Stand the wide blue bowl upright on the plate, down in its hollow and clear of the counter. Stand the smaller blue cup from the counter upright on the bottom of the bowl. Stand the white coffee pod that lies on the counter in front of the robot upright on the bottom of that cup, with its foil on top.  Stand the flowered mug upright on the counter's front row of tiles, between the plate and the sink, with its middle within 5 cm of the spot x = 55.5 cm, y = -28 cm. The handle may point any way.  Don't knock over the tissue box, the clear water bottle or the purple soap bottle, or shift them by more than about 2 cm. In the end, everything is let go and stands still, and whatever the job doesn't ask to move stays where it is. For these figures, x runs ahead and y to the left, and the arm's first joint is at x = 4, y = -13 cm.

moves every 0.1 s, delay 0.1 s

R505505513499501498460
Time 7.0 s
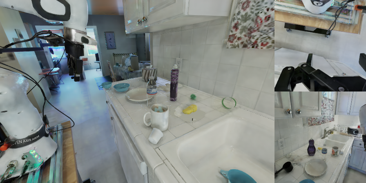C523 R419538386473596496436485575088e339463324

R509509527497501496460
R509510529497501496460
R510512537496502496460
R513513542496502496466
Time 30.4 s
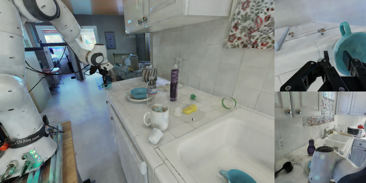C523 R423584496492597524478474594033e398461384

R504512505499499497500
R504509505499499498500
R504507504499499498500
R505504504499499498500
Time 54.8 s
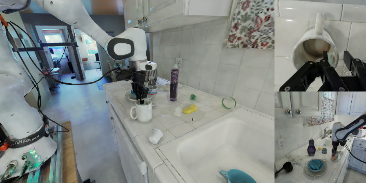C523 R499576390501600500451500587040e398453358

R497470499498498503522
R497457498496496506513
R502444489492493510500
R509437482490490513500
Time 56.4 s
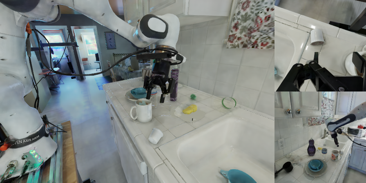C523 R515562359475590464427507568067e420464362

R512529490497493511500
R510525492498494510500
R509522492498495509500
R507521493498495508500
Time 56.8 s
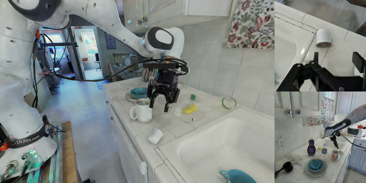C523 R517570356471586458423505563067e427470365

R506519494498496508500
R505517495499496508500
R505516496500497507500
R505515496500497507500
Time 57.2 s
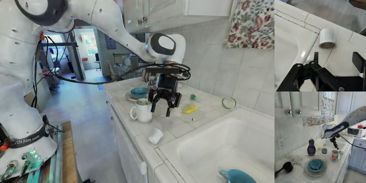C523 R519574354470584454421505561067e430473366

R504515496500497507500
R504514496500497507500
R503512497500498506500
R502510498501498506500
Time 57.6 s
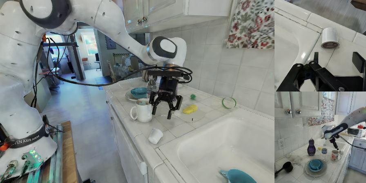C523 R520577353469583453420504559067e432475366

R501507499501498506500
R501506500501499505500
R501506500501499505500
R500506500501499505500
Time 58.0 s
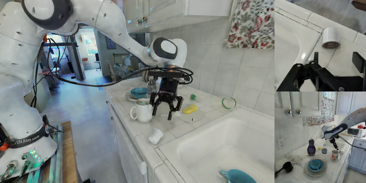C523 R520577353469582452419504559067e433476367

R501507500501499504500
R501506501501499503500
R501504501
R500501502
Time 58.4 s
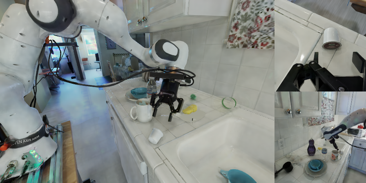C523 R520579352467581451418501558067e434478367

R499499503
R498498503
R498498503
R498499502
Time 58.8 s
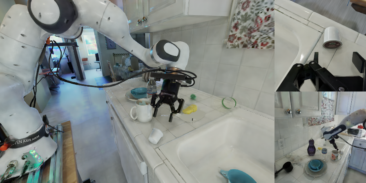C523 R521579352466581451418500557067e435478367

R497499501
R497499501
R497499500
R497499501
R497499501
R493510494
R489519488
R489522486
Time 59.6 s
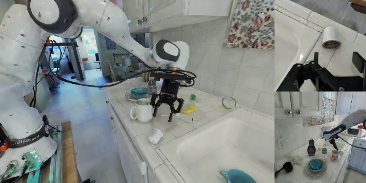C523 R520580352466581452418500558067e435478367

R491525485
R493523487
R495521489500499497500
R496518490500499497500
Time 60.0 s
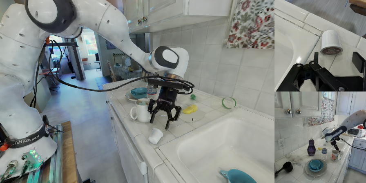C523 R516586348463580453419498559067e435478365

R498514491500499497500
R499512491499499496500
R500511492499499496500
R500510492499499496500
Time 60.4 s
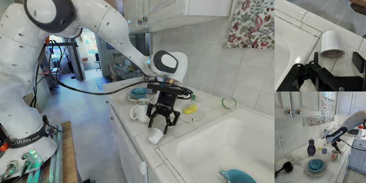C523 R514590347463580453419497558067e435478365

R500510491499499496500
R501509491499499496500
R502507492498499496500
R503504494498499496500
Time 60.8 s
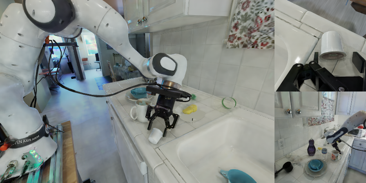C523 R513592346463581454419496558067e435478364

R504503495498499496500
R505502495498498496500
R504502495498498496500
R503502495498499497500
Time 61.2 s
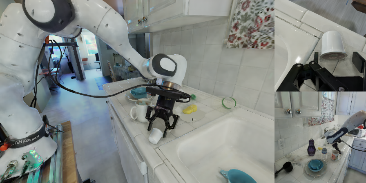C523 R514592345464581454419497558067e435478364

R502501496
R501500498
hold
hold
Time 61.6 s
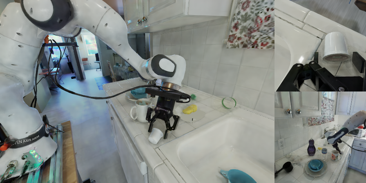C523 R514593344466581453419500558067e435477364

hold
hold
hold
hold
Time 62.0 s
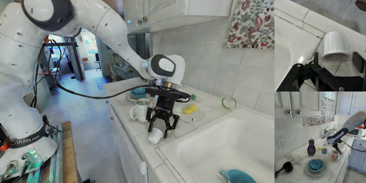C523 R514593344467581452418500558067e435477364

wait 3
R500500500500500500460
R500500500500500500460
R500500500500500500460
R500500500500500500460
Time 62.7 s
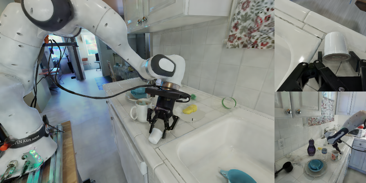C523 R514593344467581452418500558052e435477364

R500500500500500500460
R500500500500500500460
R500490500500500500460
R500479500
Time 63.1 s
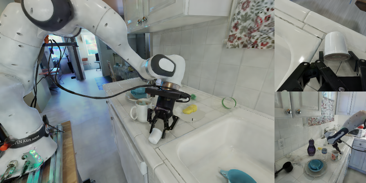C523 R514593344467581452418500558050e434477364

R498462504503503496490
R495448508505506492490
R487435518508509487490
R479428527510512483490
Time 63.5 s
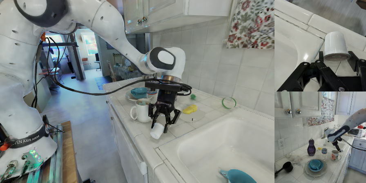C523 R516584345471584454419505559050e430472363

R473428538512514481490
R470431547513514479490
R470437554514514479490
R470443558514514479490
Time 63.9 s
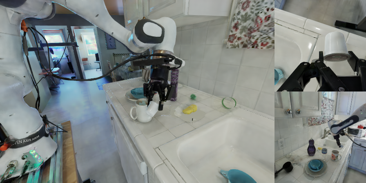C523 R512562354483592465429514569050e413460359

R472449562514514479490
R474454564514514478490
R478465561513512481490
R481474556511511484490
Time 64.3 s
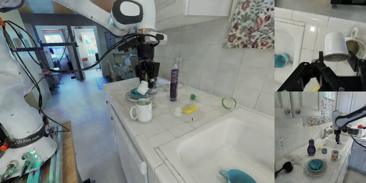C523 R506545371501597477443519580050e395452355

R484481551510510486490
R490489538508508490490
R492494539508507490490
R494496542509507490490
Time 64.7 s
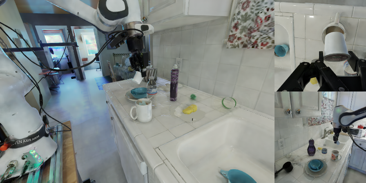C523 R502539385514598484453521586050e384450353

R494497548509508489490
R494498541508507491490
R494501541508507491490
R497505542507507490490
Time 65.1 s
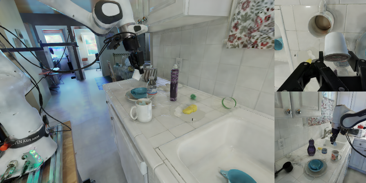C523 R501538397523597489461519590050e380450353

R498508545507508488490
R499508536505506490490
R500512536505506490490
R502515536506507489490
